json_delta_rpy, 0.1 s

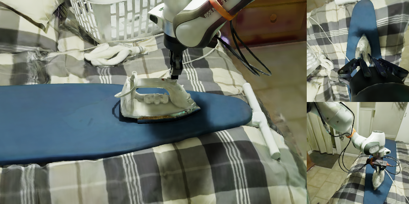R 609 -194 197, 9 -15 -98, -42 89 -18, 20. Camera 251 853 966, 29 -72 -62, -92 -38 1

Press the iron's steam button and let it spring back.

{"arm": {"position": {"x": -5.9, "y": 0.6, "z": 15.5}, "rotation": {"roll": -0.2, "pitch": 0.0, "yaw": 0.1}, "grip": 0.72}}
